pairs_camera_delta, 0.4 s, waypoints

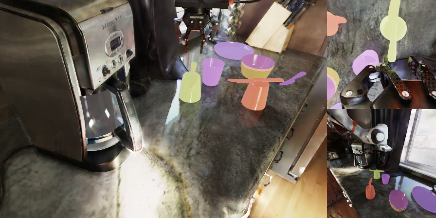R 99 -194 714, 0 80 60, -99 -9 12, 45. Camera 424, 1 -80 -60

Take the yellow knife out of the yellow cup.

position x=+3 y=+49 z=+29 rotation rx=+0.2 ry=-0.2 rz=+1.0 grip=-1
